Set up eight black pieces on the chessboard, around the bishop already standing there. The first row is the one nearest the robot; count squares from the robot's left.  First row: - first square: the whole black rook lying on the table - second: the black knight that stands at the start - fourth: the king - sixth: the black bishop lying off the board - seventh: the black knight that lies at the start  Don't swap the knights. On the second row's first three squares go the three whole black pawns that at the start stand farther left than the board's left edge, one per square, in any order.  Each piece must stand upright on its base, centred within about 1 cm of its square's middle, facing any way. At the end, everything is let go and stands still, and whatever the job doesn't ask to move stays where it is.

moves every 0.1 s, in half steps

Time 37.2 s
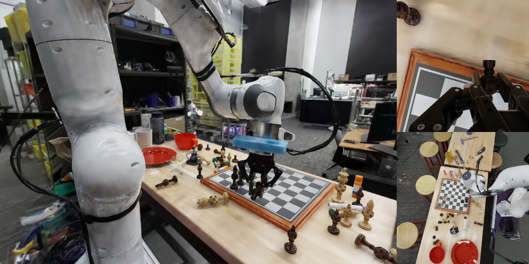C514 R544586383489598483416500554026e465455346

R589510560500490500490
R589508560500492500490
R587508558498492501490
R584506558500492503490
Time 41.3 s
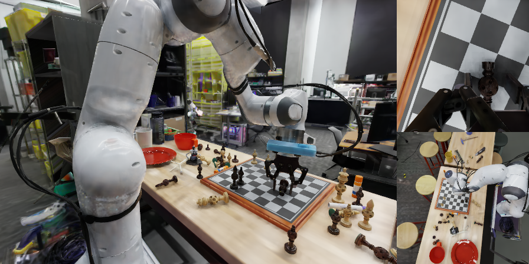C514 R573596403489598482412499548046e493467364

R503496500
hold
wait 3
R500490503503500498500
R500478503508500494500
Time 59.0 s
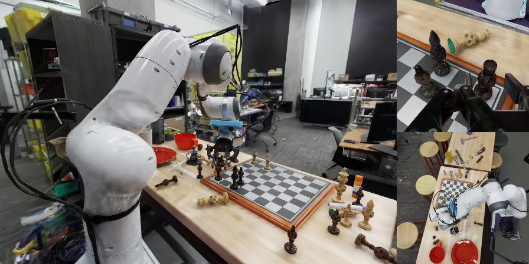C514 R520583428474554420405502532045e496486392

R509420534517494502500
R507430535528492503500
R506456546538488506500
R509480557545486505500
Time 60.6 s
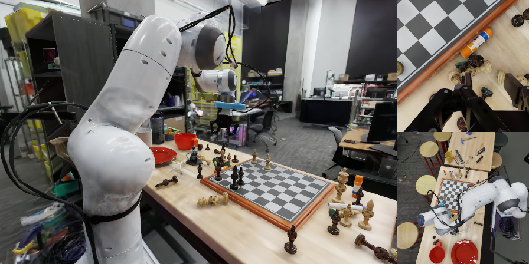C514 R528572472492594468400491500045e491478386

R517510592531484501500
R516512594530482499500
R517514592530482499500
R512516567520488499500
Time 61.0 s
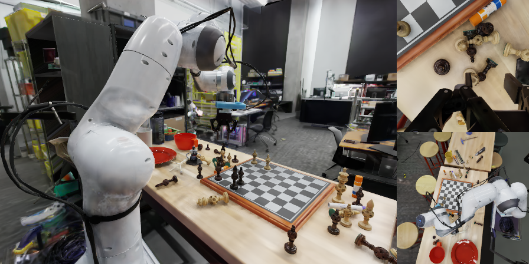C514 R530571484496598482401494491045e491478386

R512518557517488499500
R514518553517488499500
R514516553517488499500
R515516547514490499500
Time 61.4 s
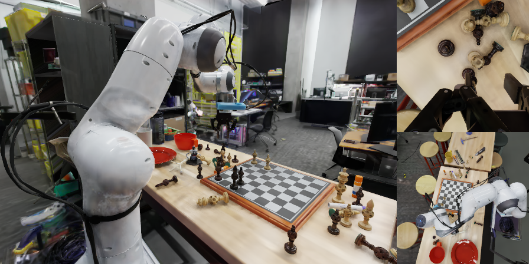C514 R531571491498600491401496486045e491479387

R511516540512490498500
R512516534510492500500
R510516525507494499500
R510516525507494499500
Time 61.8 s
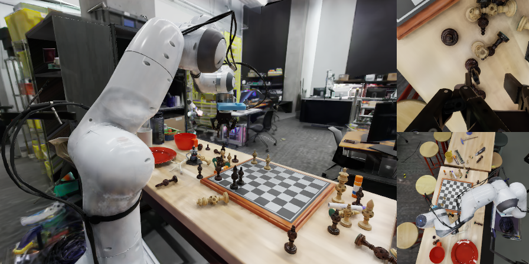C514 R532571494499600496401498484045e491479387

R510518525506492498500
R510518528509492498500
R510518525506492498500
R509518518504494499500
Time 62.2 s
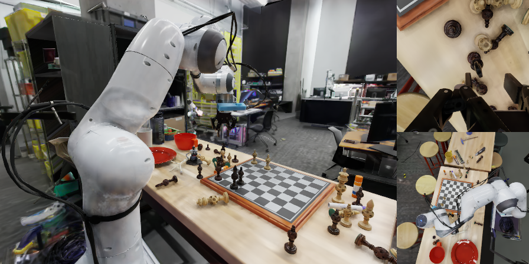C514 R532571497499600499402499482045e492479387

R507518512
R507518509
R507518509
R507518509
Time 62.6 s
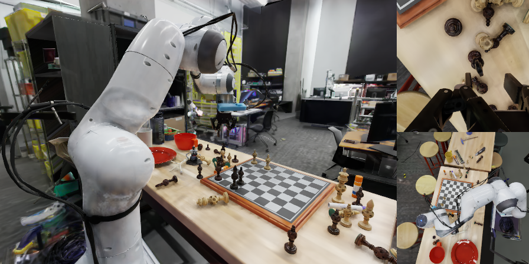C514 R532572497499600500402499481045e492480387

R506516508
R506512508
R505504506
R504498505
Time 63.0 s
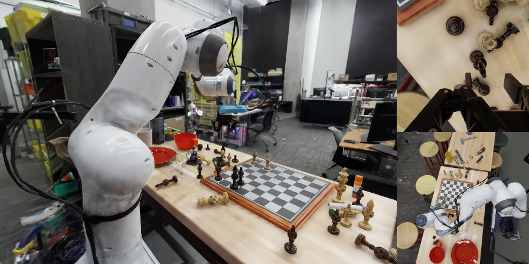C514 R533574498499600500402499480045e493481388

R501496502
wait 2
R499500496
R499500496
R499500496
R499500496
R499500496
R499500496
R499520496
R500540497
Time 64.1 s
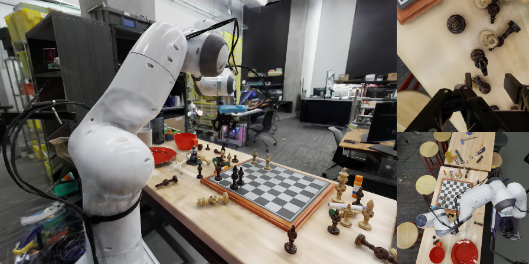C514 R533574499499600500402500480045e493482389

R499560498
R500568500
R501562502
R502552503
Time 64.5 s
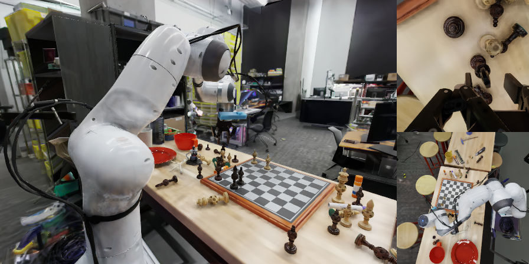C514 R533583498498600499402498479045e495484390

R502540503
R501532504
R501528504
R501520504
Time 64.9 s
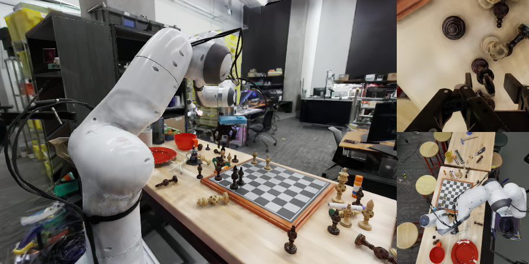C514 R533587498498600499402498479045e496485391

R501520504
R501522504
R501522504502504496500
R501520504502504496500
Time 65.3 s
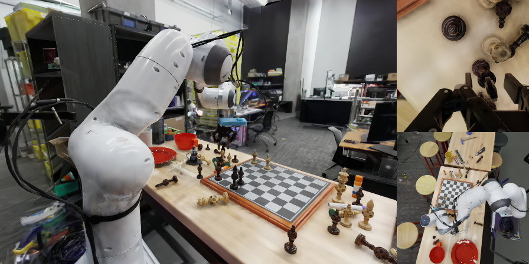C514 R533589498498600499402498479045e496486391

R501516504502504496500
R501512504502504496500
R501508504502504496500
R501506504502504496500
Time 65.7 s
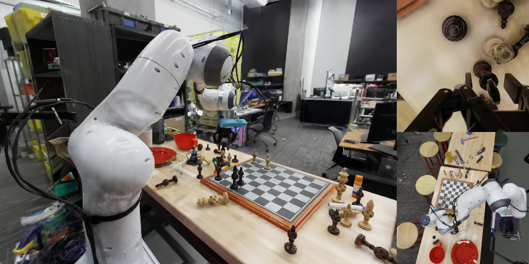C514 R533591498498600499402498479045e496487391

R500504503
hold
hold
hold
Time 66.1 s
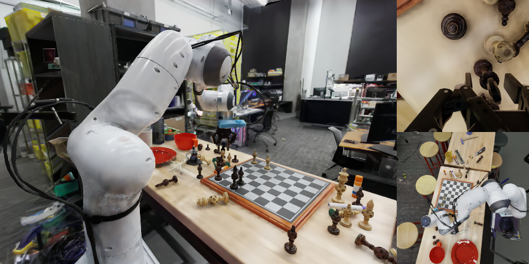C514 R533592499499600500402499480045e496487392

R500496497
R500496497
R499496496
R499496496
R499496496
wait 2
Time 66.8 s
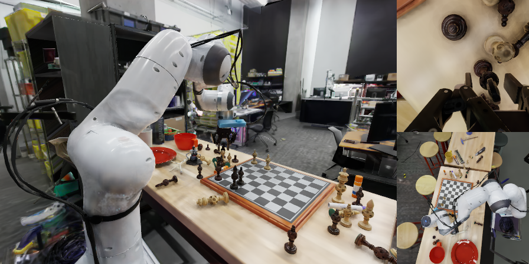C514 R533591499500600500402500480045e496486392

hold
hold
hold
R500502500500500500460
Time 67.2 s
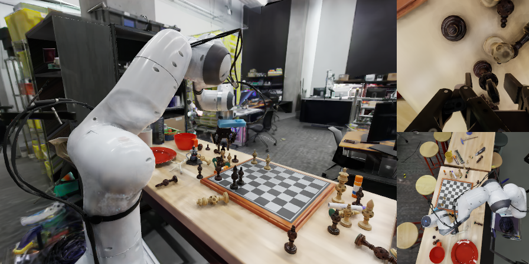C514 R533591498500600499402500480044e496486392

R501500502500500500460
R500500503500500500460
R500500503500500500467
R501500502500500500476
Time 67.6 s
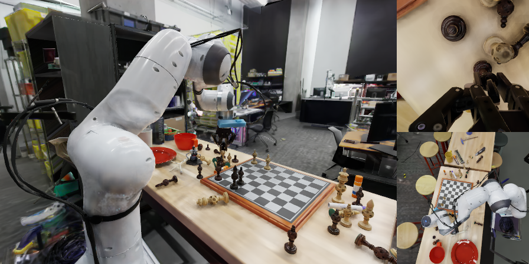C514 R533591498500600499402500480024e496486391

R500500503500500500476
R500500503500500500476
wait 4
R501486502
R501470502
R501446502
R497426500
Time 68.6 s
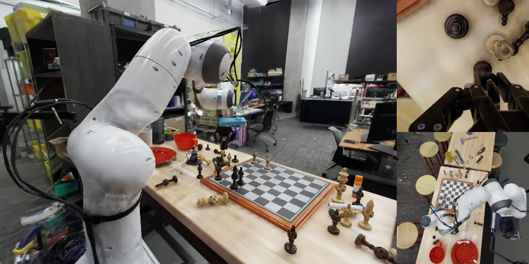C514 R534589499501600500402501480024e495486391

R495428497
R491438495
R489462493
R488482494498500507490
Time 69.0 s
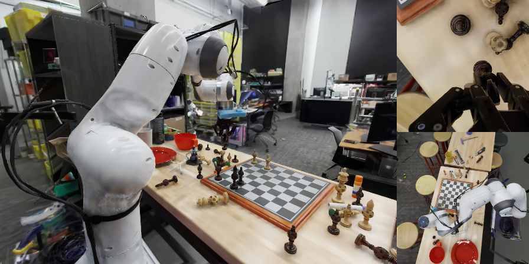C514 R535579499503600501402503480024e493482389

R488496494498500507490
R489500496499500508490
R489500496499500508490
R489500496499500508490
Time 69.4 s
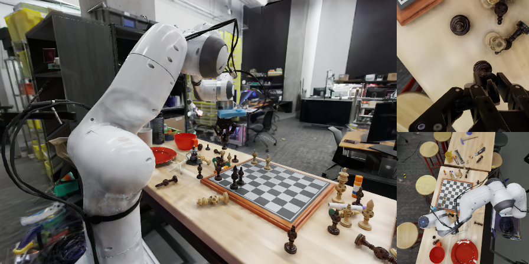C514 R534579499503600500402503480024e493482389

R489500496498500507490
R493498498
hold
hold
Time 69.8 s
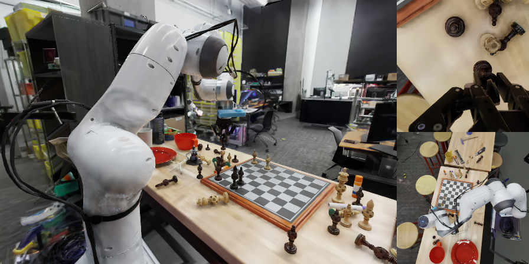C514 R533579498501600499402500481024e493482389

hold
hold
hold
hold
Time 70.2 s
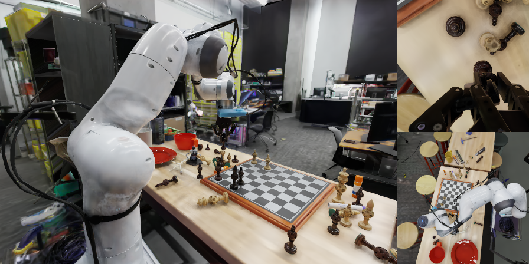C514 R533578498500600500402500480024e493482389

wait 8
R500486500
R500474500500498500490
R502438499500496500490
R500406497500494500490
